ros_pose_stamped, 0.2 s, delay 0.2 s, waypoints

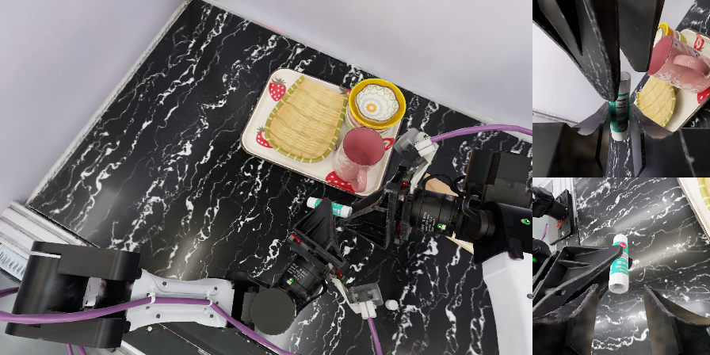R 321 -67 223, -9 90 -42, 83 -17 -53, 45. L 308 -31 205, 98 -20 7, -2 -44 -90, 19. Camera 148 1 766, 28 15 -95, 47 -88 0
right_pose: {position: {x: 0.3208, y: -0.0675, z: 0.2230}, orientation: {x: -0.731, y: -0.419, z: -0.222, w: 0.490}}
right_gripper: {position: 0.0455}
left_pose: {position: {x: 0.3084, y: -0.0315, z: 0.2054}, orientation: {x: -0.537, y: 0.419, z: -0.656, w: 0.325}}
left_gripper: {position: 0.0186}

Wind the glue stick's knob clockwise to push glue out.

right_pose: {position: {x: 0.3216, y: -0.0648, z: 0.2230}, orientation: {x: -0.467, y: -0.706, z: -0.418, w: 0.331}}
right_gripper: {position: 0.0461}
left_pose: {position: {x: 0.3078, y: -0.0320, z: 0.2054}, orientation: {x: -0.537, y: 0.418, z: -0.655, w: 0.329}}
left_gripper: {position: 0.0000}
